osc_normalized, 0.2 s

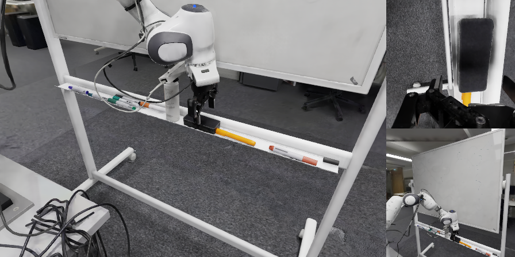R 560 -367 55, 18 -2 -98, 98 -8 18, 88. Camera -91 -676 479, 73 40 -55, 48 -88 0

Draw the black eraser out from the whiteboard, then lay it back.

[0.025, -0.005, -0.039, 0.000, 0.000, 0.000, -1.00]
